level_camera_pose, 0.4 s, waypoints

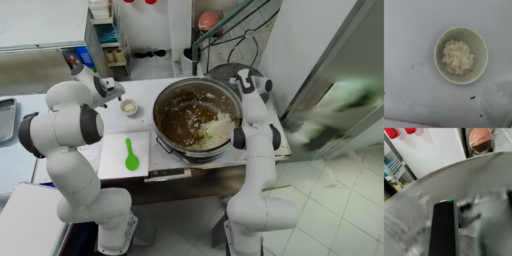R 332 1153 1037, -42 62 67, 90 37 22, 39. L -410 1007 741, 25 96 10, 89 -27 36, 76. Camera 1478, 2 86 50, 100 -2 0
R583788509458562567590537522039 L398752435525596510589473536076

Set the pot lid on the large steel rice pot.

R583788509458562567590537522000 L398752435525596510589473536078
